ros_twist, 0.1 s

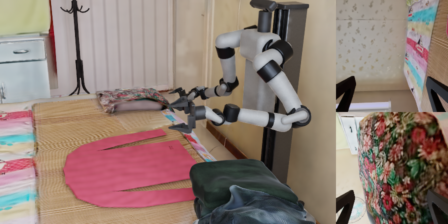R 177 -689 16, 60 -74 -30, -20 23 -95, 90. L 513 233 300, 99 -11 -5, -5 0 -100, 89. Camera 1014 1651 910, -30 -88 -36, -95 33 0

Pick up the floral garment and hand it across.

right_twist: {linear: {x: 0.071, y: -0.080, z: -0.003}, angular: {x: 0.00, y: 0.00, z: 0.00}}
right_gripper: {position: 0.090}
left_twist: {linear: {x: 0.000, y: 0.000, z: 0.000}, angular: {x: 0.00, y: 0.00, z: 0.00}}
left_gripper: {position: 0.090}
